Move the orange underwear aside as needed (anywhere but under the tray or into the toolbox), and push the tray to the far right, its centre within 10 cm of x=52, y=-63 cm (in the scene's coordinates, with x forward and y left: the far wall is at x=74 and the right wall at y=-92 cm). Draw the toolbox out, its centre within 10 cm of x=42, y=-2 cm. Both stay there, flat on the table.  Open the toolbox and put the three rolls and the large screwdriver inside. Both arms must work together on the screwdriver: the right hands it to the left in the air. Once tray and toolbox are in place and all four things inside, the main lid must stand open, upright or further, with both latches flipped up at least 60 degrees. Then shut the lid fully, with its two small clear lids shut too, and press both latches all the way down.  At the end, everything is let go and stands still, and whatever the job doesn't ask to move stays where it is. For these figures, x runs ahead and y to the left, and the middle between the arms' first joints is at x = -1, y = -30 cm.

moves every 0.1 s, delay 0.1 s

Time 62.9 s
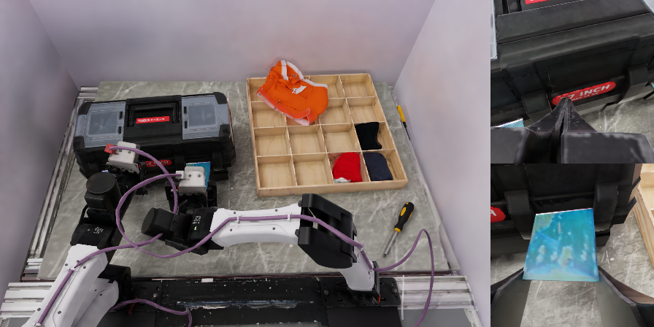C559 R474702355500524597600500500066 L439695368517520596598500483000

L501505498
L501504498
L501502499
hold
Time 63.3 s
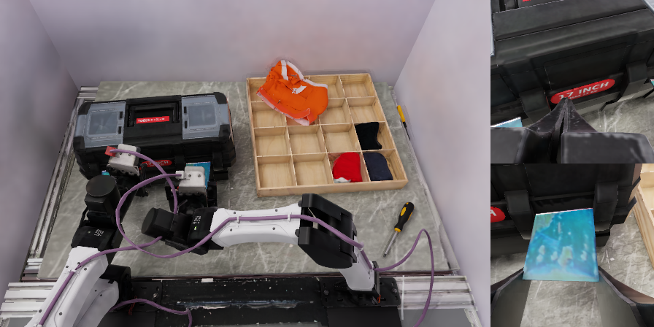C559 R474702355500524597600500500066 L440696367518519596598500481000

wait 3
R501499497 L498500505
R501499495 L497497511
R501500493 L496494516
R501500491 L496490519
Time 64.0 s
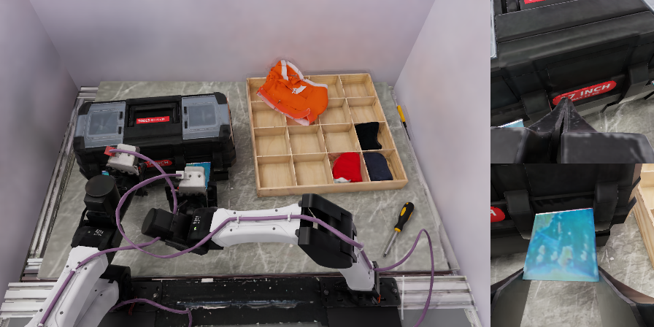C559 R474702355500524597600500500066 L439696368518520596598500482000

R501499492 L497480521
R500499494 L498468523505501499500
R499499494 L497460523505500500500
R497499493 L495450525505498501500
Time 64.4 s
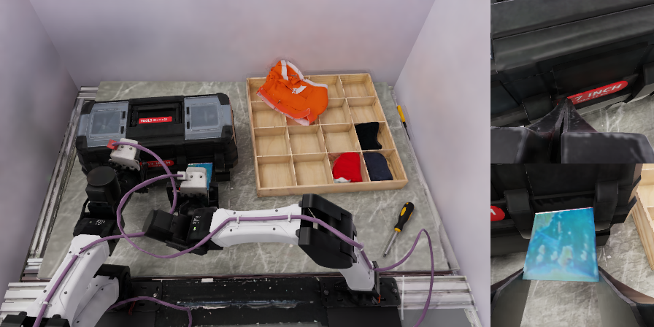C559 R475702355501524597600500499066 L439699371521526594598498478000

R495499492 L492441527506497501500
R494499490 L489433528506495502500
R493499489 L488427532508495503500
R493499489500497500490 L486423536510494503500
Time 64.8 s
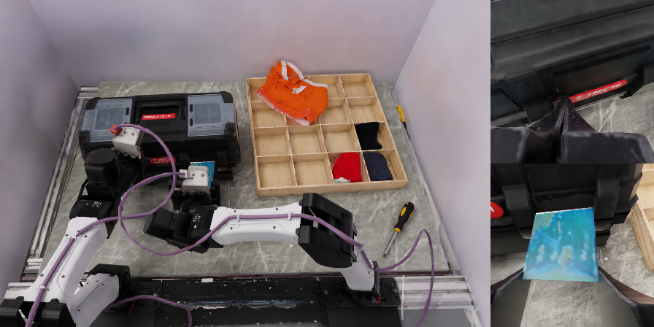C559 R476702356503524597600500497066 L441696374525538589597494476000

R492499488500497500490 L485425540509494504500
R491499487500496500490 L484433541506494505500
R491499487500496500490 L482440544502493506500
R490499487500496500490 L483454542495494507500
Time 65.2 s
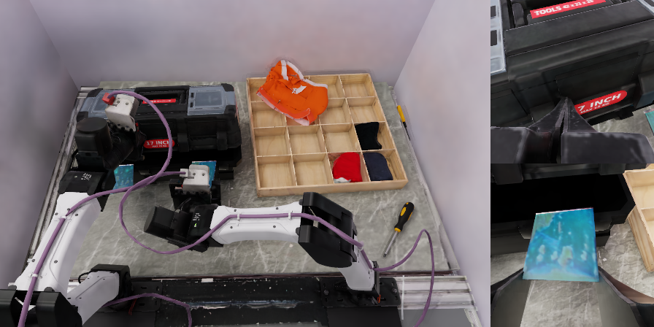C559 R477702356504524597600499496066 L440679381525536590597495475000

R500500500500500500490 L500500500500500500500
R500500500 L500500500500500500500
L500526486
L498527487494499500500
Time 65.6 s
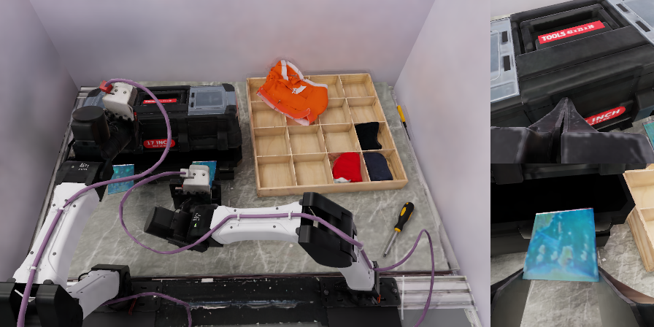C559 R477702356504524597600499496066 L440678382526537589597495474000

L498497505
L498492509504498500500
L498491509504498500500
L499492511508497501500
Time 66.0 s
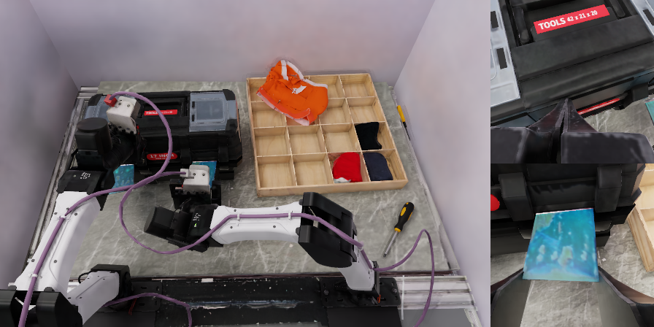C559 R477702356504524597600499496066 L441683378526542587596494474000

L500493513512497501500
L501493514516496501500
L502492516519495501500
R498500498 L500487517517495501500
R497500497 L498481518515495501500
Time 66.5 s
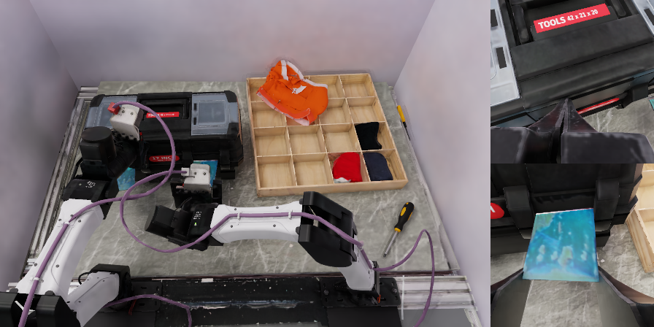C559 R478702357505524597600499495066 L442687378526538589596496473000

R495500495 L495471522511495501500
R495500495 L494467526508495501500
R495500494 L493462529506495502500
R494500494 L493458531505495502500
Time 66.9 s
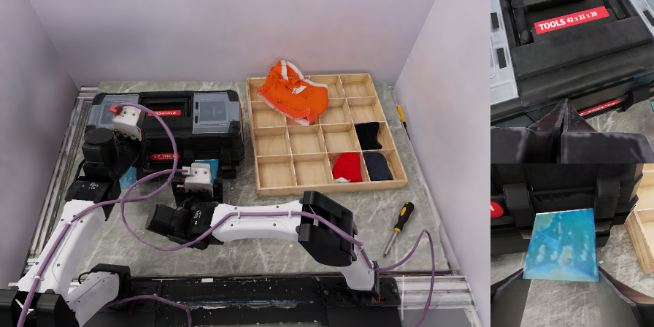C559 R478702358506524597600499494066 L443684380526534590596497473000

R494500493 L492464529502495502500
R494500493 L492475524498495503500
R494500493 L493483521494496503500
R494500493 L493487520491497504500
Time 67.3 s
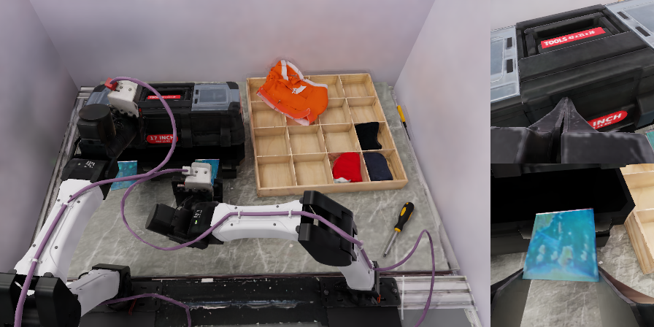C559 R478702358506523597600499494066 L442672388525530592597499474000

R494500494 L493493522486497504500
R494500494 L492498522482497505500
R494500494 L492501522479498505500
R494500493 L492504521478498506500
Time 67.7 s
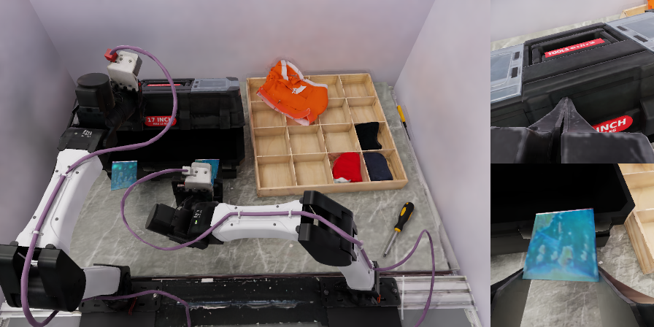C559 R478702358506523597600499494066 L442663398523535591597500475000

R494500494 L491507519479498505500
R494500494 L491510518480498505500
R494500494 L491512517481498504500
R495500495 L491512517482498504500
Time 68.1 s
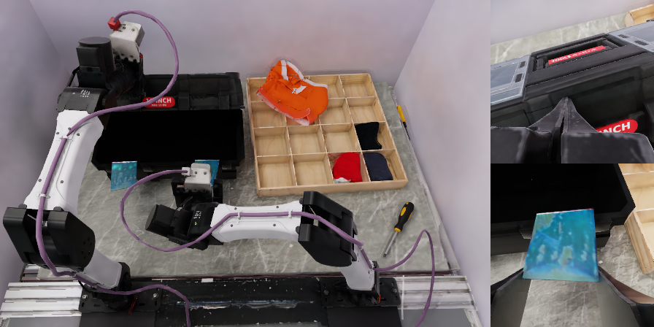C559 R478702357506523597600498494066 L442658408522544587597500475000

R495501497 L490514518485498503500
R496500500 L490515518487498503500
R497500501 L491516518489498502500
R497500503 L490516520490498502500
